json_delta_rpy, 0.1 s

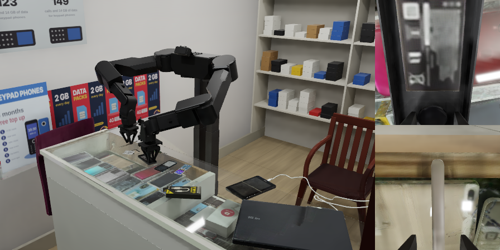R 448 -182 17, -2 0 -100, 0 100 0, 30. L 528 74 17, -1 1 -100, -97 24 1, 25. Base. Camera 1605 1243 772, -71 -62 -34, -66 75 0

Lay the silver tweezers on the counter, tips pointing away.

{"right": {"position": {"x": 1.3, "y": 2.9, "z": 16.4}, "rotation": {"roll": 0.0, "pitch": 0.0, "yaw": -0.9}, "grip": 0.34}, "left": {"position": {"x": -0.5, "y": -0.4, "z": 17.1}, "rotation": {"roll": -0.2, "pitch": -0.3, "yaw": -2.3}, "grip": 0.33}}
